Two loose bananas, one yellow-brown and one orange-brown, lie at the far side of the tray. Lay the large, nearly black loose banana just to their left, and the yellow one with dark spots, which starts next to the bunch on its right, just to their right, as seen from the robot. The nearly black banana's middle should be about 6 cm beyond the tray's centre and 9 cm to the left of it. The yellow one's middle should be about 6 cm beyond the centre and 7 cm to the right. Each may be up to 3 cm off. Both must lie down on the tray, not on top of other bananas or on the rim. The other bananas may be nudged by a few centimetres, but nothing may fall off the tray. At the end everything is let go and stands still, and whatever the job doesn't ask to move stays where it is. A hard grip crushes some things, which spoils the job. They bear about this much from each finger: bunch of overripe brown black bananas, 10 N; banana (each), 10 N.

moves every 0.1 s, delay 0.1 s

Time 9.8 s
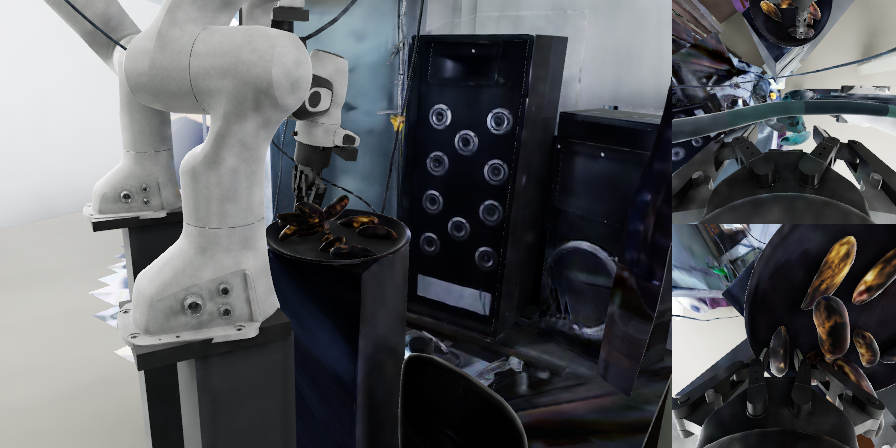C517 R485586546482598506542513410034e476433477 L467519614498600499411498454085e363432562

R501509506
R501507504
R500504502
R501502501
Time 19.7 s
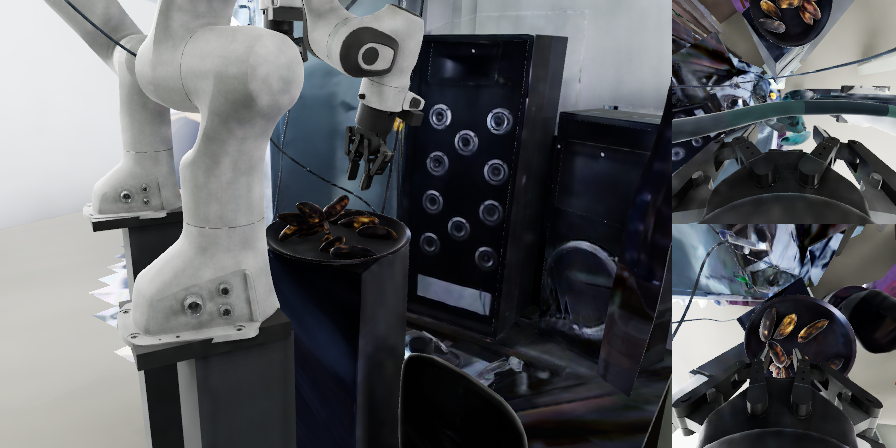C517 R513564537476595518556528422038e475426457 L467519614498600499411498454085e363432562

R493506462506484497500
R495508464507484496500
R497508467507485496500
R498509471506487496500
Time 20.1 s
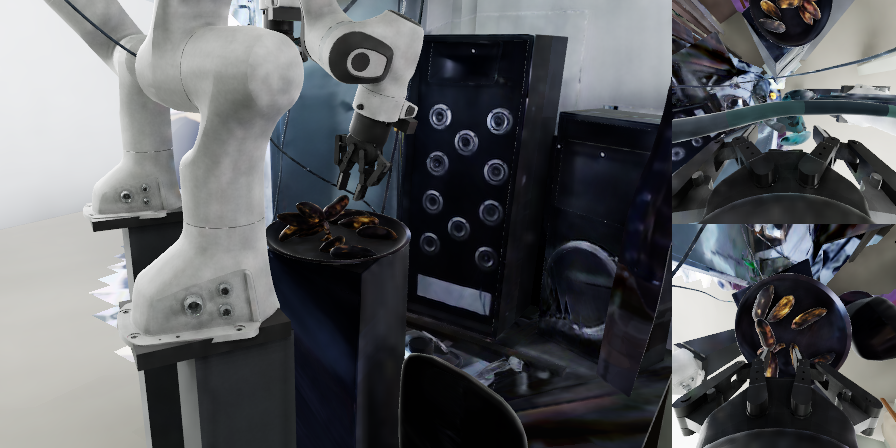C517 R509567526473594519569533435038e472425453 L467519614498600499411498454085e363432562

R500508476505489496500
R501506481505491496500
R502504485504493496500
R503503488503494496500
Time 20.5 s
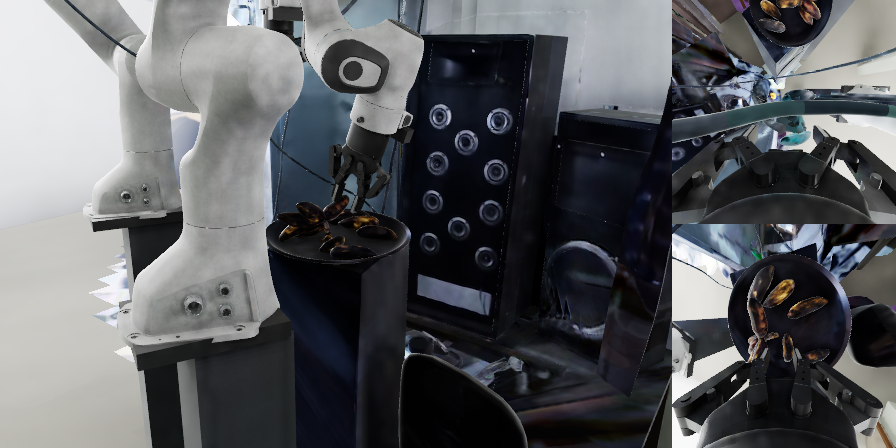C517 R507571519471594520576535445038e472425451 L467519614498600499411498454085e363432562

R503501491503496497500
R503501492503496497500
R504501492503497497500
R504502492503496497500
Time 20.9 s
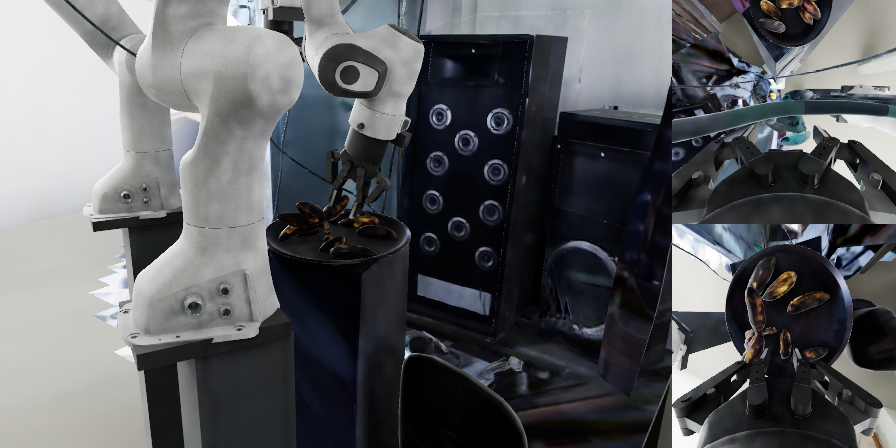C517 R507572516471593520579536450038e472425451 L467519614498600499411498454085e363432562

R504502493502497497500
R505500495502498497500
R505499497501499497500
R506498499501500497500
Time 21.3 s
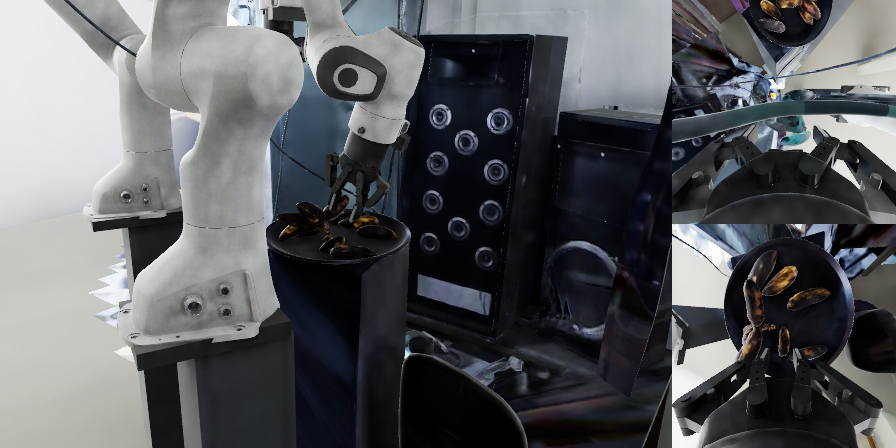C517 R506573514470593521581536453038e472425451 L467519614498600499411498454085e363432562

R506498500501500497500
R506498500501500497500
R505498500501500497500
R504498499
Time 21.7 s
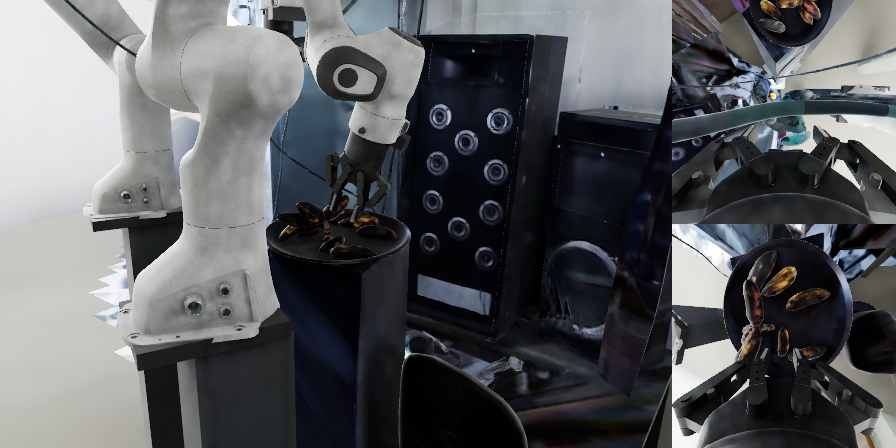C517 R507573514471593521581535454038e472425451 L467519614498600499411498454085e363432562

R502498499
hold
hold
hold
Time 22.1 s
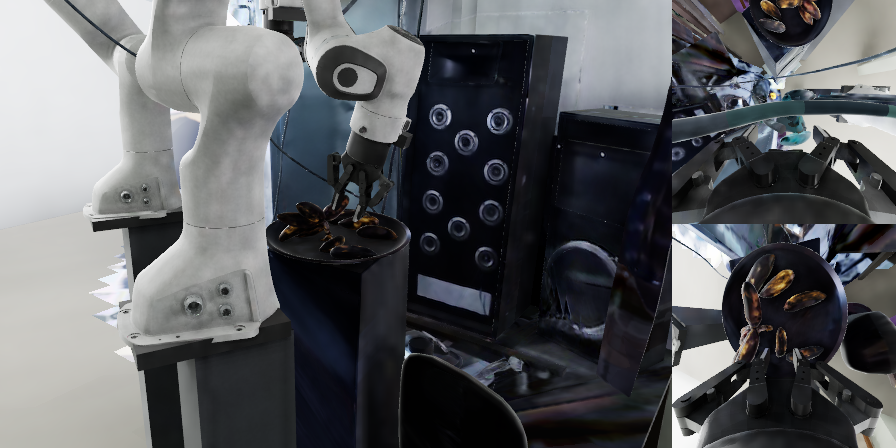C517 R508573513473594522582534454038e472425450 L467519614498600499411498454085e363432562

hold
hold
hold
hold
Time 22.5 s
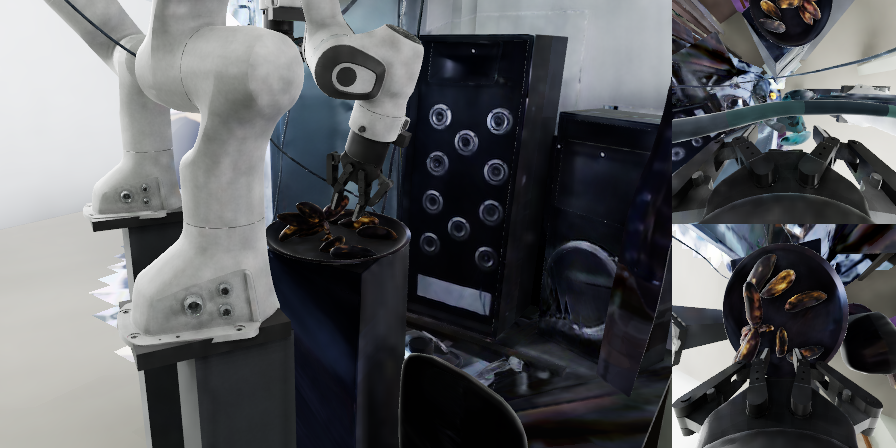C517 R508573514473594522582534454038e471425450 L467519614498600499411498454085e363432562

R499506502
R498511505
R495522508
R493533510
R493538509
R493540508496499501500
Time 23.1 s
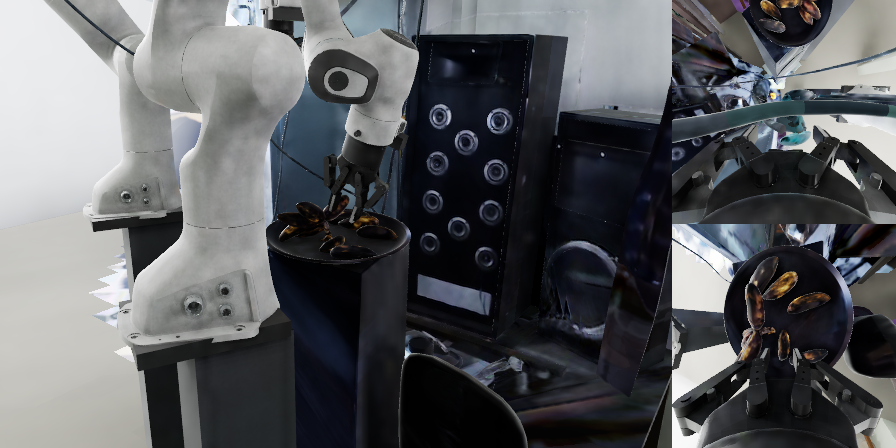C517 R506575515474593524582535454038e472425452 L467519614498600499411498454085e363432562

R496536509497499501500
R498530511
R499526512
R499523512
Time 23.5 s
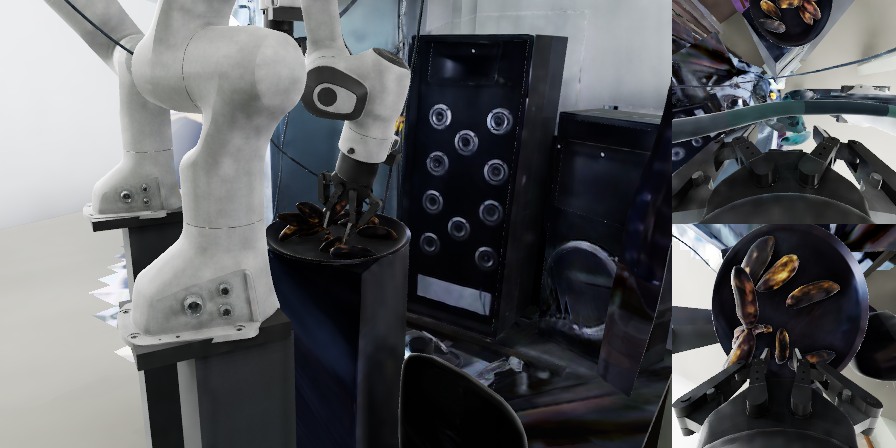C517 R504583515474594523582534453038e477427460 L467519614498600499411498454085e363432562

R499522511
R498521511
R499518510
R499515510
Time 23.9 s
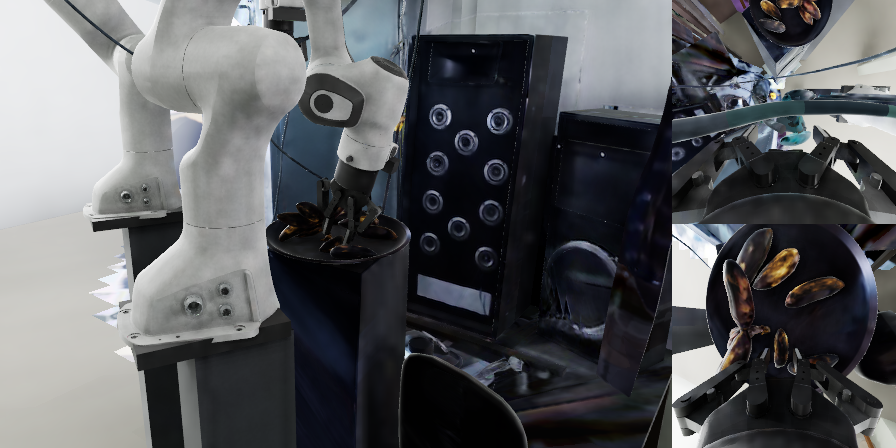C517 R503586515474594523582534453038e479429464 L467519614498600499411498454085e363432562

R500513510499500502483
R500511510499500501483
R500511510499500501483
R500511509
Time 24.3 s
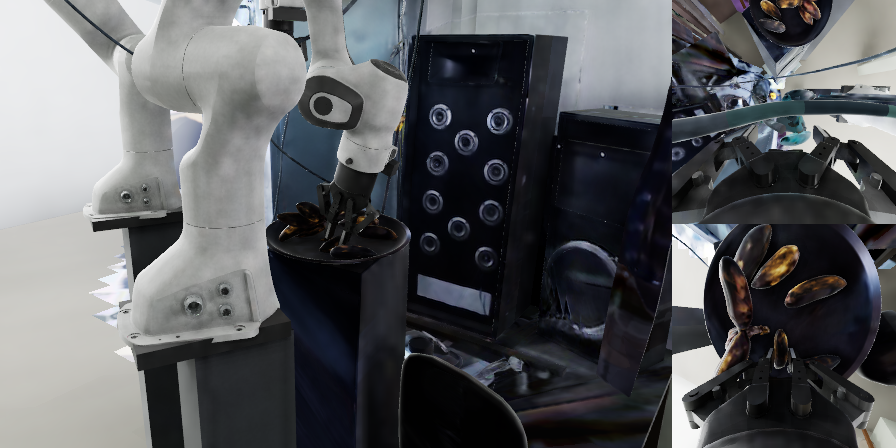C517 R503587515474594522582533453022e480429466 L467519614498600499411498454085e363432562

R500510508
R500510504
R501507501
R501504499
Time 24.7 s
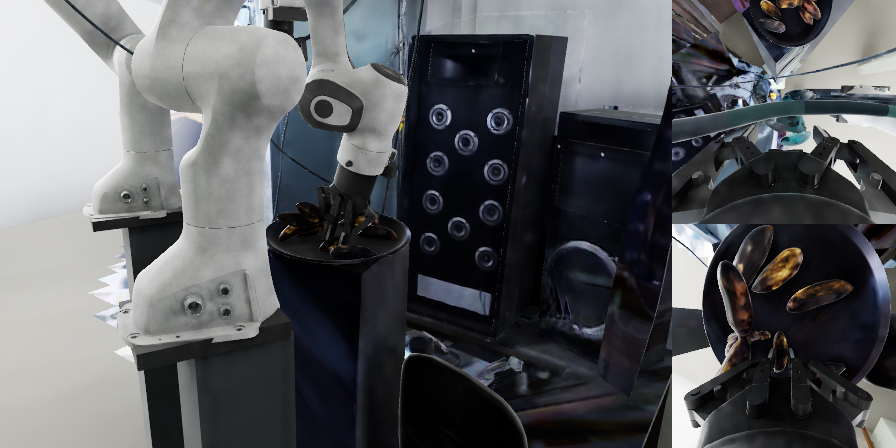C517 R503589518474594522582534453021e481430468 L467519614498600499411498454085e363432562

R502501498
R502499498
R502499498
R503494496
R504490495
R506483493
R508476491
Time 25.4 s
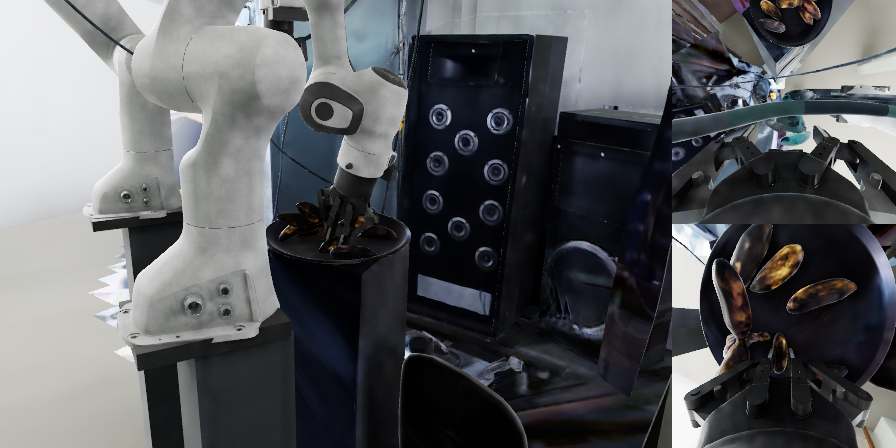C517 R503590518473594521582534453021e482431469 L467519614498600499411498454085e363432562

R508473491
R505472491
R498475491
R494479490
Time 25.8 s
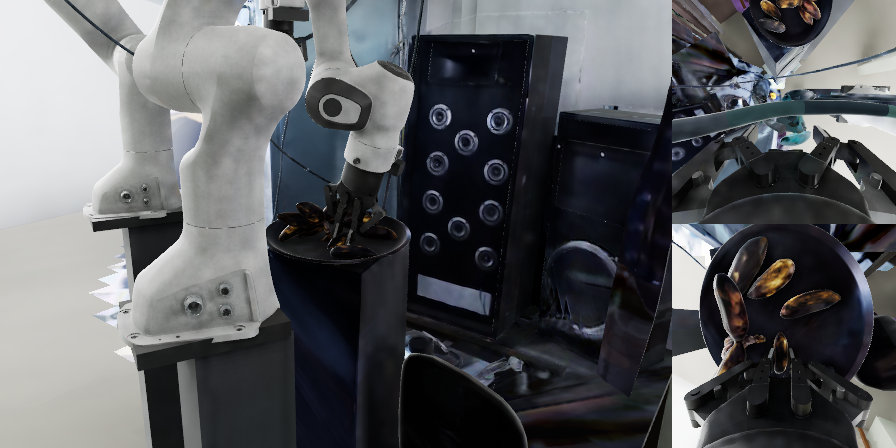C517 R507587518475594521583532454021e482430467 L467519614498600499411498454085e363432562

R492482489
R491484489
R492485489
R492485490
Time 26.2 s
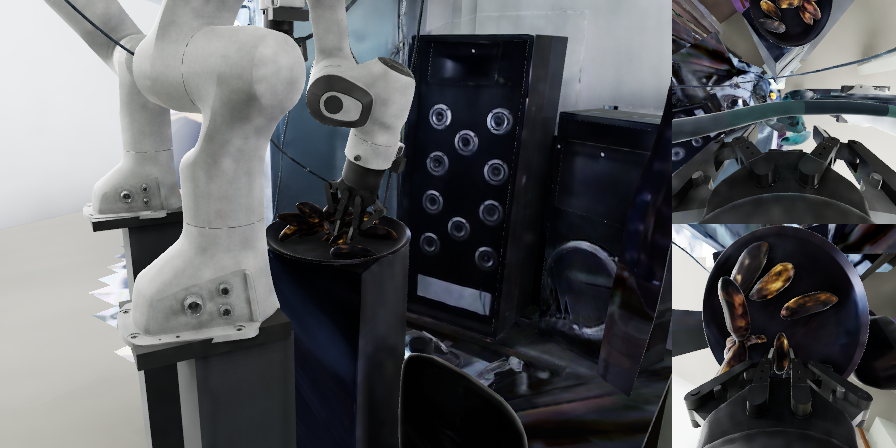C517 R507586518475594521582533454021e481429466 L467519614498600499411498454085e363432562

R494484492
R498484497
R502486503
R504489506
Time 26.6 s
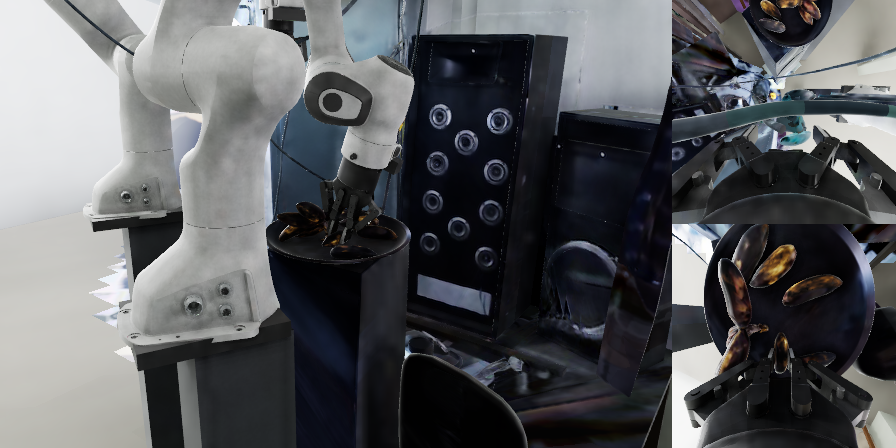C517 R504585514472594520581534453021e479428463 L467519614498600499411498454085e363432562

R504494506
R503499504
R502502501
R501504500
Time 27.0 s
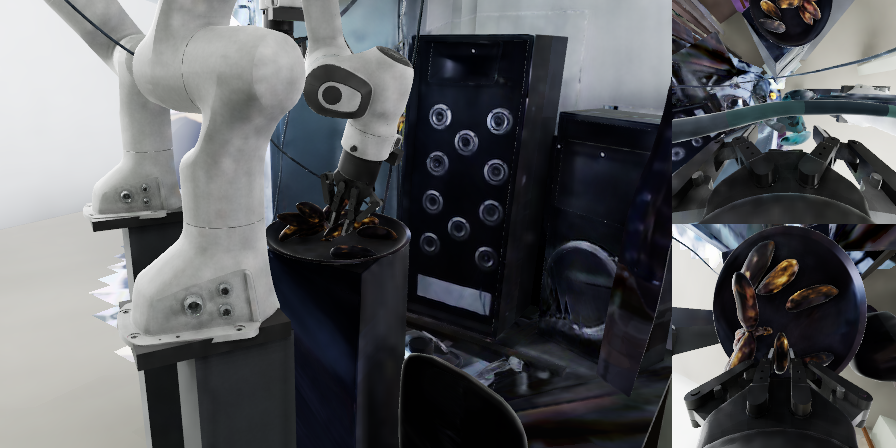C517 R505581516474594522582534453021e477427460 L467519614498600499411498454085e363432562

R501504500
R501504500
R501504501
R501504501
R501504501
R501504501
R501503501
R501502502
R502501503
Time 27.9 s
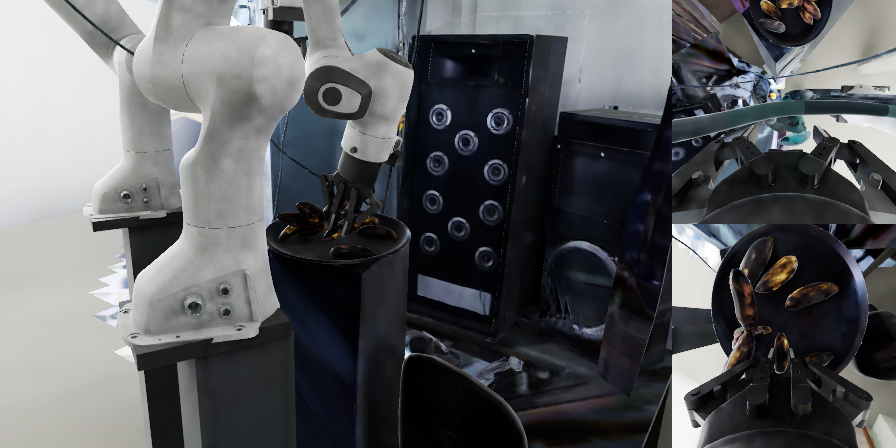C517 R504582515473594521581534453021e477427460 L467519614498600499411498454085e363432562

R502500503
R502500502
hold
hold
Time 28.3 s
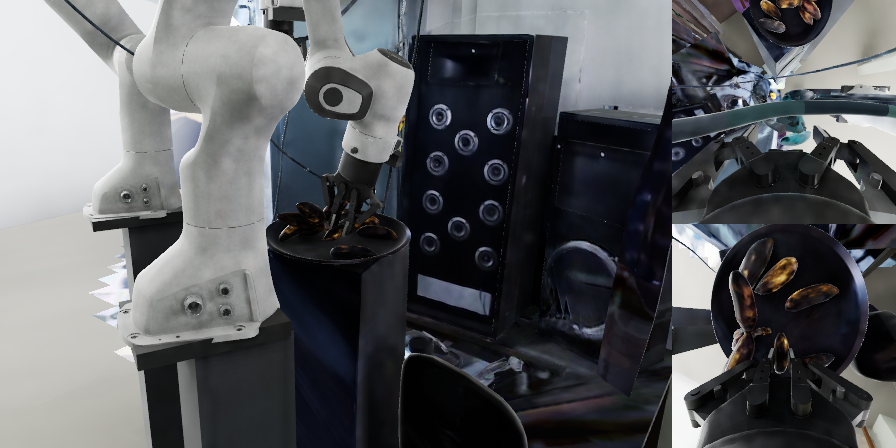C517 R505582516473594521581534453021e477427461 L467519614498600499411498454085e363432562

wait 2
R507498501499506500500
R513496501499512500500
R520494502498519500500
R525492502497524499500
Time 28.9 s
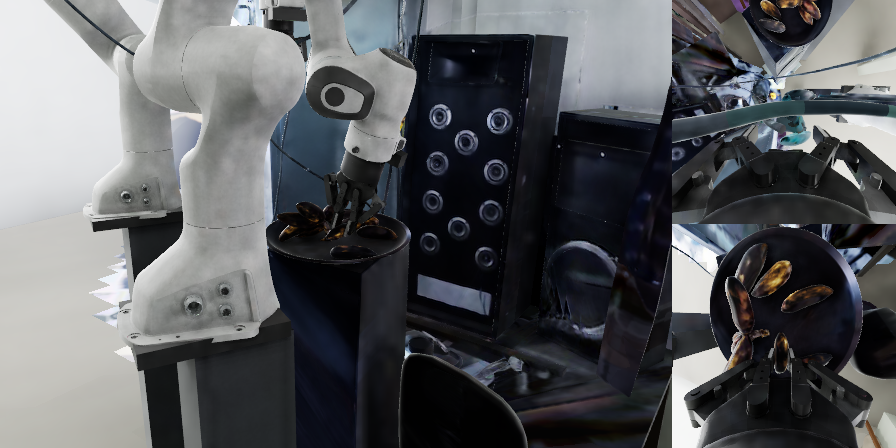C517 R507582516474594522578534448021e478427460 L467519614498600499411498454085e363432562

R527493503497527499500
R528493503497528499500
R527496503497528499500
R527499503498528499500
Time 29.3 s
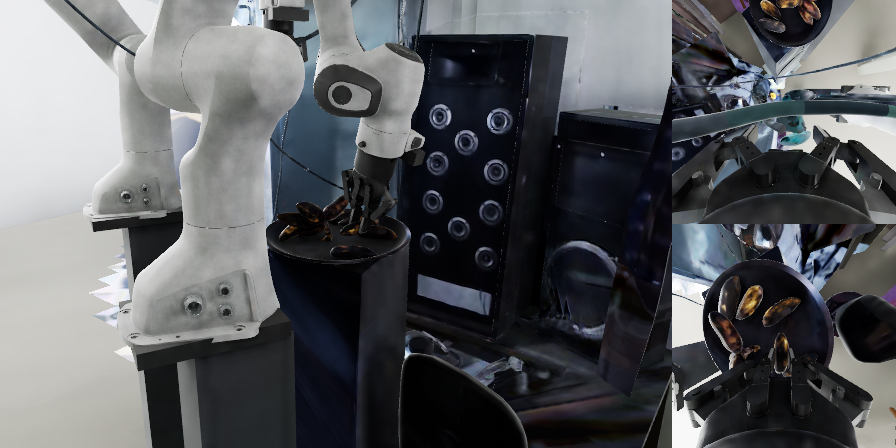C517 R515580516481595525562531428021e479427460 L467519614498600499411498454085e363432562

R525506504498528500500
R521511505498526500500
R516513505498521500500
R510515506498514500500
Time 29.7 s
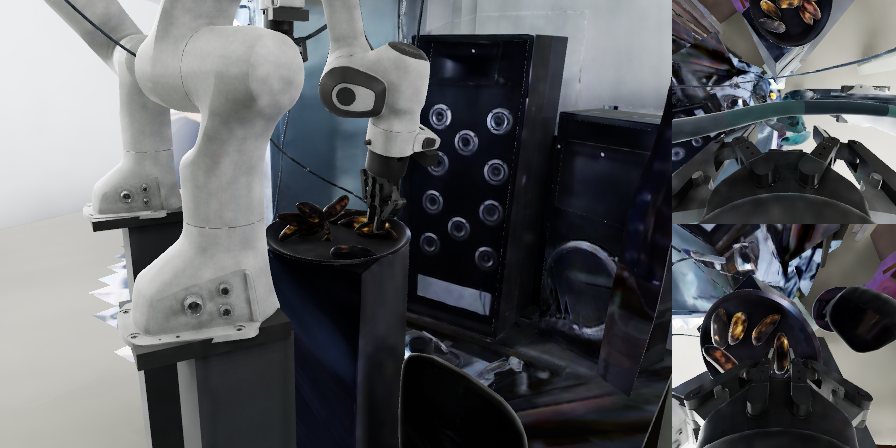C517 R522581517489596527542529414021e481428462 L467519614498600499411498454085e363432562

R505514507499509500500
R502512507500506500500
R501510508500504500500
R500509507
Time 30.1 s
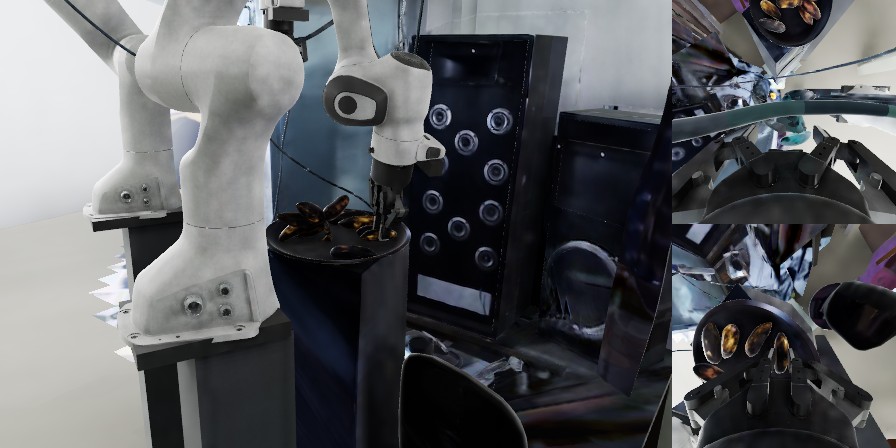C517 R525585517490596526534528410021e484431467 L467519614498600499411498454085e363432562

R500509507
R499508506
R499506505501500498515
R499503504501500498515
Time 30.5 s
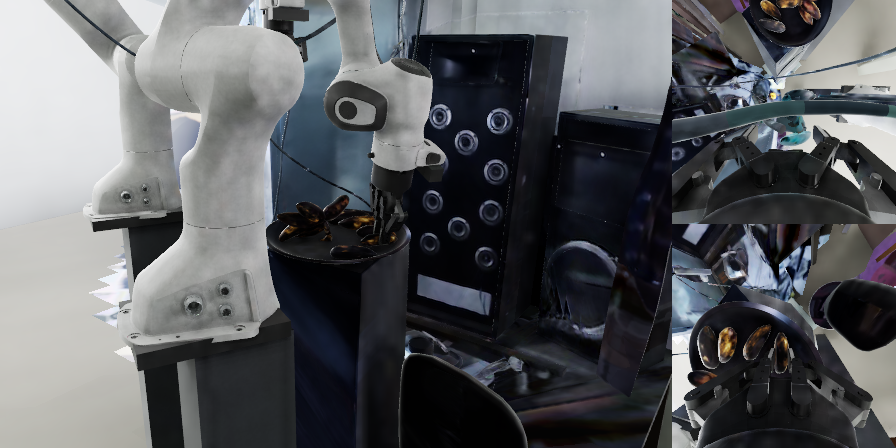C517 R525588518490596525532527409021e486432469 L467519614498600499411498454085e363432562

R499501503501500498515
R499499503
R499499503
R498499503
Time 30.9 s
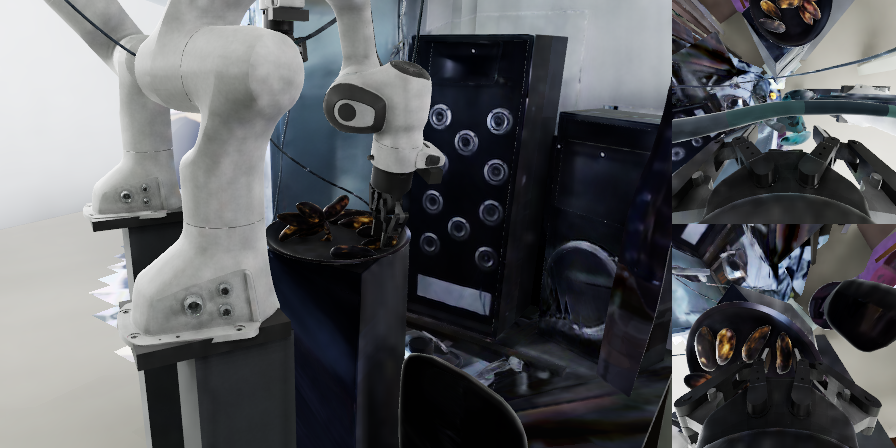C517 R525588519490596525532527409036e487433471 L467519614498600499411498454085e363432562

R498499502
hold
hold
hold
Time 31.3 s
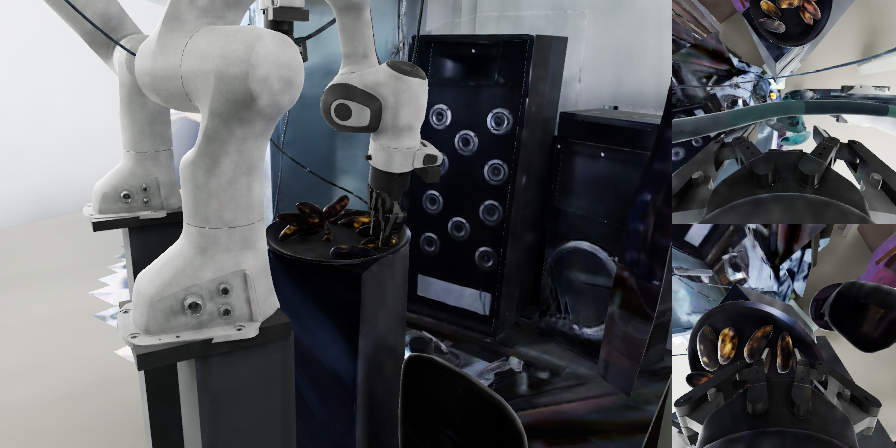C517 R525588519491596526533527410036e486433471 L467519614498600499411498454085e363432562

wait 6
R500496499
R501492498
R502483495
R503474492
R503461487
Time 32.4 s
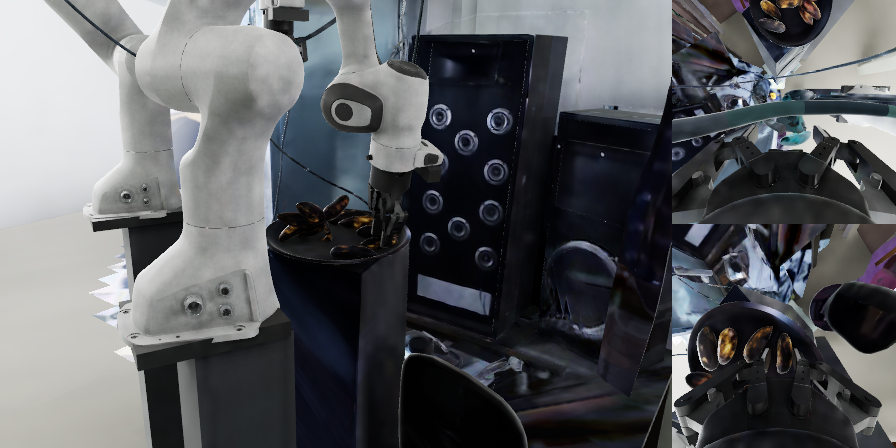C517 R526588519492596526534527410036e486432470 L467519614498600499411498454085e363432562

R500450482
R495445480502501503500
R491443479502502503500
R488453482501502503500
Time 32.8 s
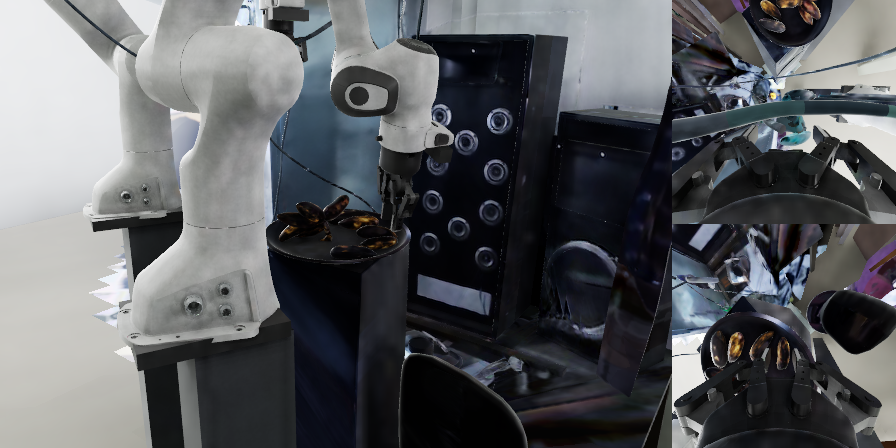C517 R530578517493596526535527410036e481428461 L467519614498600499411498454085e363432562

R487463485
R486478487
R487489489
R488495489
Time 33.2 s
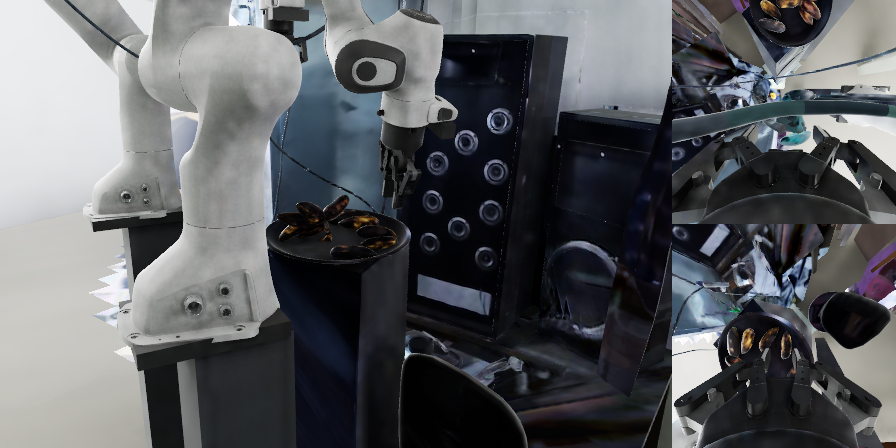C517 R530567516492596528534529411036e473425450 L467519614498600499411498454085e363432562

R489498490498501502500
R490497491
R490497491
R492496493
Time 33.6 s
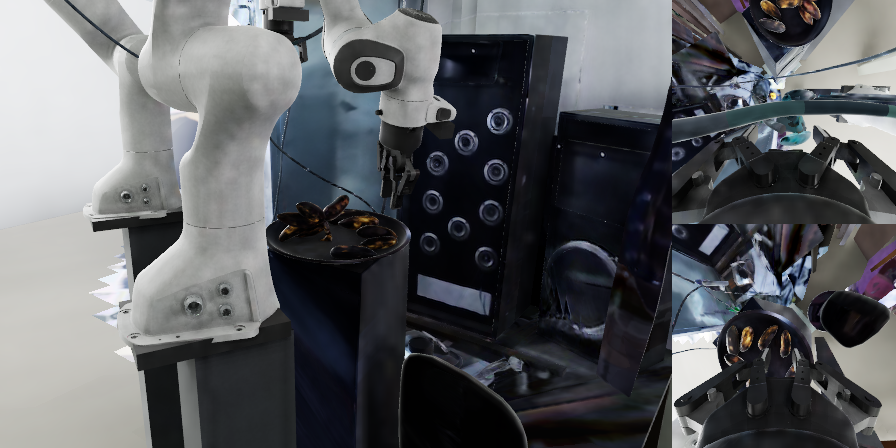C517 R529568515492596527534528410036e473425449 L467519614498600499411498454085e363432562

R494495495
R496495498
R498497500
R499499501
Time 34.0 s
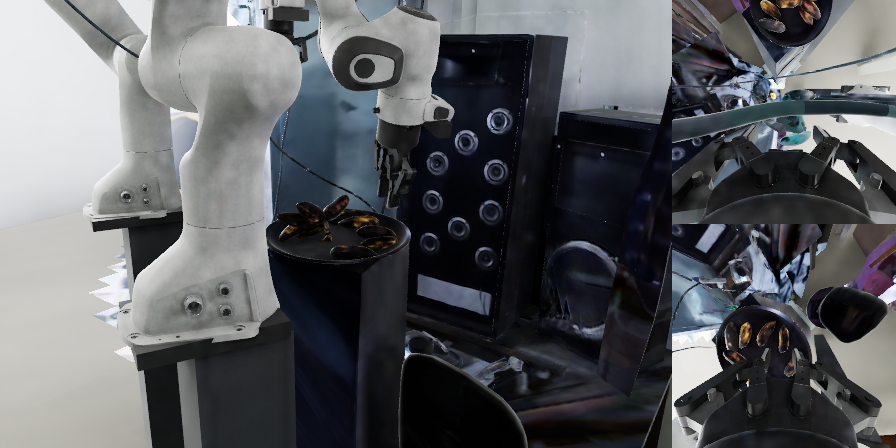C517 R527566513491596527533528410036e471424447 L467519614498600499411498454085e363432562

hold
R500502502
R500502502
R501502501
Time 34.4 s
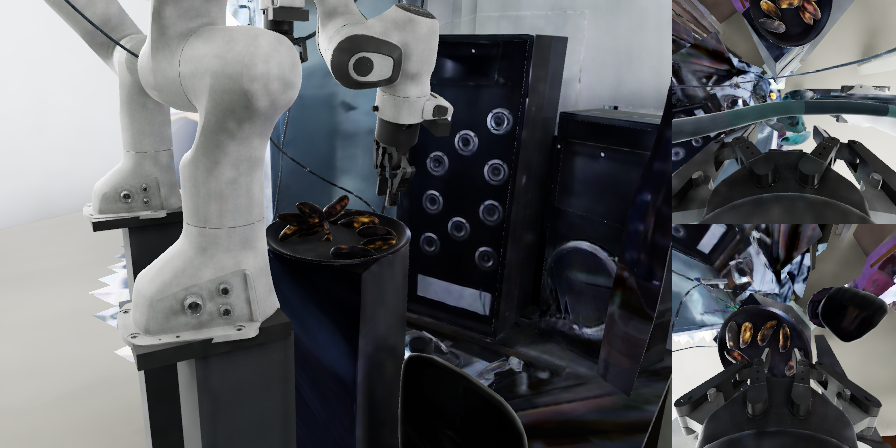C517 R527566513491596527533529410036e470424446 L467519614498600499411498454085e363432562

R501502501
R502502501
R502502501
R502502501
R501502501
R501502501
R501502501
R502502501
R502502501
R502502501
R502502501
R502501501
R502501501
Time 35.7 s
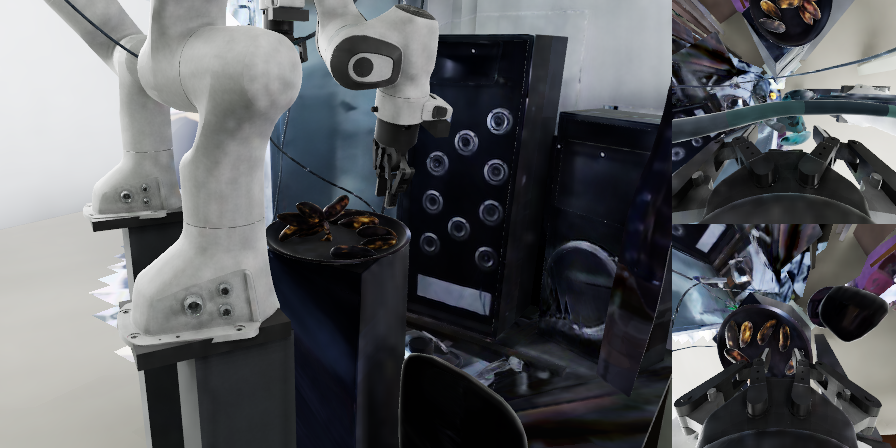C517 R526566513491596527533528410036e470424446 L467519614498600499411498454085e363432562

R502500501
hold
hold
hold
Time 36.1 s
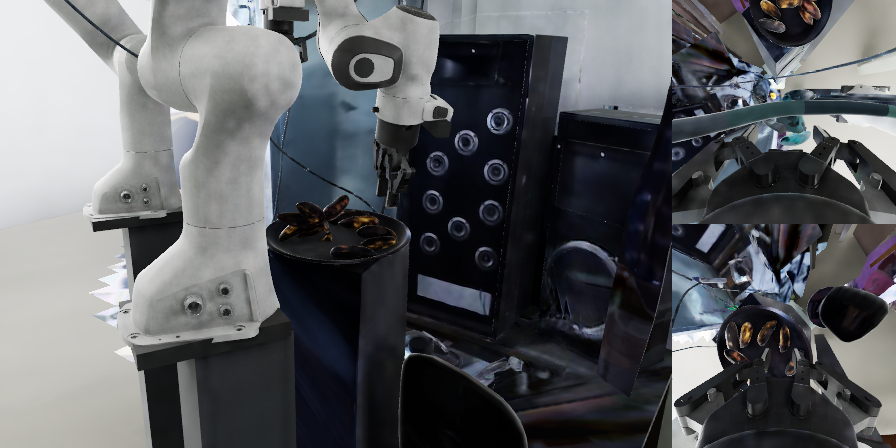C517 R527566513491596527533528410036e471424447 L467519614498600499411498454085e363432562

hold
hold
hold
hold
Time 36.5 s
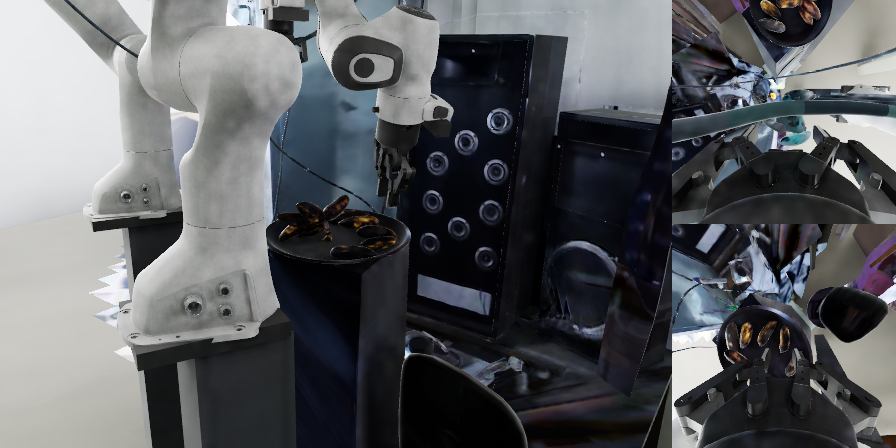C517 R527566513491596527533528410036e471424447 L467519614498600499411498454085e363432562

done
